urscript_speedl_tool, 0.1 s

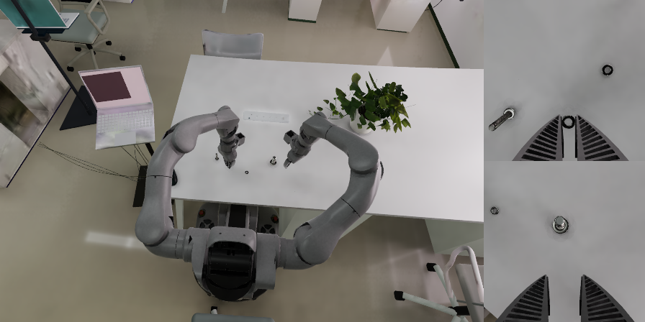R 278 1164 682, -8 99 11, 81 0 59, 43. L -37 1225 705, 0 100 -1, 65 -1 -76, 17. Camera 1293, 2 86 51, 100 -3 0

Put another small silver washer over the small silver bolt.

speedl(in_tool([0.000, 0.000, 0.000, 0.00, 0.00, 0.00]), a=5) # right
rq_move(163) # right
speedl(in_tool([-0.020, -0.154, -0.091, 0.01, -0.03, 0.28]), a=5) # left
rq_move(227) # left
